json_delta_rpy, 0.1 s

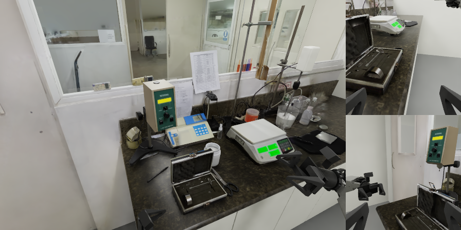R 559 -304 274, 15 97 21, 99 -15 0, 89. L 466 69 119, 56 -83 -8, -83 -56 0, 89. Base. Camera 150 59 689, 88 0 -48, 0 -100 0

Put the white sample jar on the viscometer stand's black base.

{"base": {"forward": 3.5, "left": 3.8, "turn_left": -0.1}}
